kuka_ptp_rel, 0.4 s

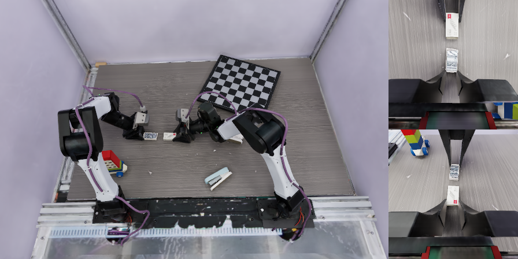R joints 39 128 63 40 -49 -19, 312 109 18, -2 96 -27, 100 2 -1, 31. L joints 6 111 69 -57 44 103, 319 246 22, -4 -70 -71, -100 5 1, 27. Camera -176 -5 948, 48 3 -87, -1 -100 -4

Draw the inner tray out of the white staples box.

R: PTP_REL {A1 -0.24, A2 -1.57, A3 -1.01, A4 -0.34, A5 0.15, A6 0.09}
R: GRIP(46.2)
L: PTP_REL {A1 0.20, A2 0.19, A3 0.19, A4 -0.53, A5 0.07, A6 0.44}
L: GRIP(39.9)
